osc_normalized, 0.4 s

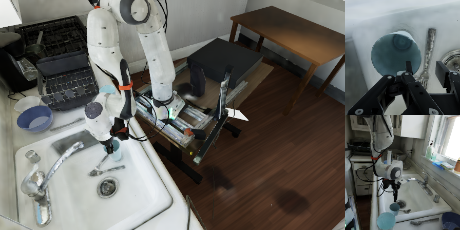R 378 -14 -21, -6 -12 -99, 47 87 -13, 40. Camera 596 597 864, -51 -44 -74, -66 75 0

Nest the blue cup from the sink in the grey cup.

[-0.014, -0.025, -0.162, 0.000, 0.000, 0.000, 0.09]
